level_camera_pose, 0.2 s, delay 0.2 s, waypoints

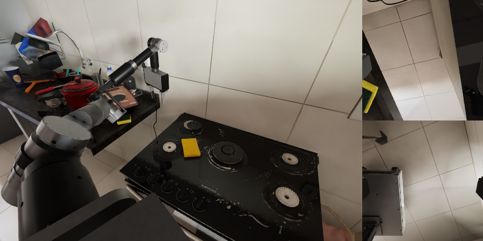R 569 519 -149, 2 100 3, 63 1 -78, 82. L -128 443 875, 0 100 5, 70 3 -71, 82. Base. Head 51 34. Camera 623, 0 56 83, 100 -1 0
R642630213502600503563501422082 L468611469500600505570503429082 B500500500 E500500

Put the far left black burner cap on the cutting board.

R642630213502600504563501422082 L478614466499600505586503450082
